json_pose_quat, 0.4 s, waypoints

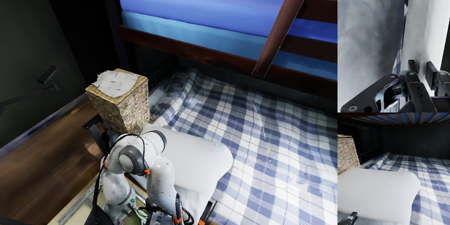R 203 -220 235, 92 35 -17, 16 6 98, 18. Camera -107 -417 1258, 58 38 -72, 56 -83 0
{"arm": {"position": [0.203, -0.220, 0.235], "rotation": [0.366, 0.435, 0.631, 0.528], "gripper": 0.018}}

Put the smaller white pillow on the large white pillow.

{"arm": {"rotation": [0.364, 0.437, 0.629, 0.530], "gripper": 0.042}}
